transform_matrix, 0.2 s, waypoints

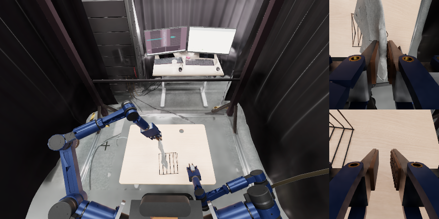R 362 -193 125, 75 0 -66, 10 -99 11, 15. L 425 45 435, 13 -37 -92, 13 -91 38, 9. Camera -90 -15 1304, 67 2 -75, 1 -100 -2
right matrix: 0.655 0.097 0.749 0.362 0.149 -0.989 -0.002 -0.193 0.741 0.113 -0.662 0.125; gripper: 0.015
left matrix: 0.982 0.133 0.133 0.425 0.173 -0.914 -0.367 0.045 0.073 0.384 -0.920 0.435; gripper: 0.009

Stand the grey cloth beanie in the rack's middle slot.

right matrix: 0.657 0.089 0.749 0.362 0.144 -0.990 -0.009 -0.193 0.740 0.113 -0.663 0.125; gripper: 0.017
left matrix: 0.992 0.065 0.106 0.426 0.101 -0.921 -0.376 0.026 0.073 0.384 -0.920 0.436; gripper: 0.000
